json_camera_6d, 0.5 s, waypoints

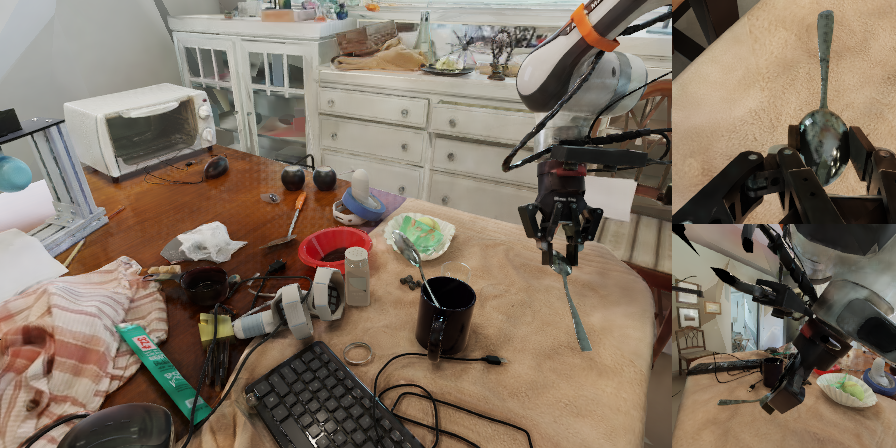R 378 60 705, -5 100 -7, -100 -5 -7, 40. Camera 518, -2 -86 -51
{"arm": {"position": [0.378, 0.060, 0.705], "rotation": [0.077, -0.064, -0.995, -0.996, -0.050, -0.074], "gripper": 0.040}}

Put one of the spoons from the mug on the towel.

{"arm": {"position": [0.423, 0.089, 0.753], "rotation": [-0.050, -0.254, -0.966, -0.998, -0.020, 0.057], "gripper": 0.001}}
